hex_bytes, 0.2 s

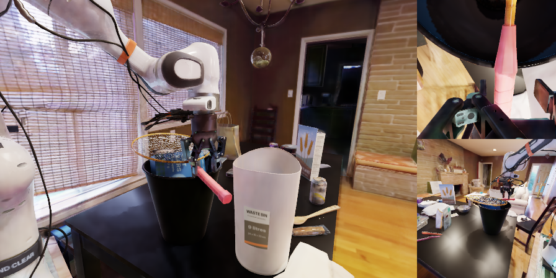R -11 221 595, 1 100 -9, 86 4 50, 60. Camera 517, 0 21 98, 100 0 0

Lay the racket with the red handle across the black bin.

79C7EC65180080080051A
